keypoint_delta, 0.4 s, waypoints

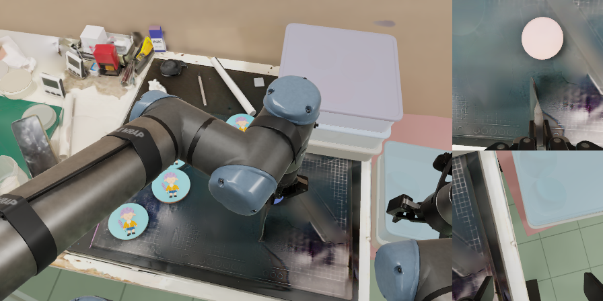R 387 710 268, 7 98 16, 91 0 -41, 88. L 89 688 321, 0 100 0, 99 0 -13, 10. Camera 875, 0 85 53, 100 0 0

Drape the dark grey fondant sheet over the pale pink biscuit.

R500500500 L512467503495500500504500499
